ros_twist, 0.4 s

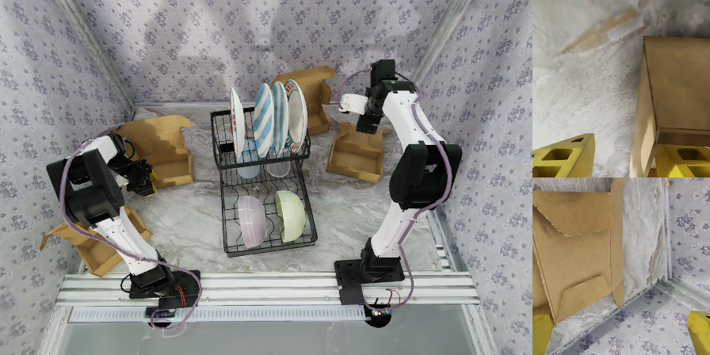R 466 -364 190, 51 -18 -84, 80 -27 54, 85. L 324 379 39, 2 -29 -96, 99 15 -3, 35. Camera -141 9 852, 50 -3 -86, -6 -100 -1

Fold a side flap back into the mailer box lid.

right_twist: {linear: {x: 0.000, y: 0.000, z: 0.000}, angular: {x: 0.00, y: 0.00, z: 0.00}}
right_gripper: {position: 0.085}
left_twist: {linear: {x: 0.004, y: -0.074, z: 0.111}, angular: {x: 0.41, y: 0.04, z: 0.00}}
left_gripper: {position: 0.035}
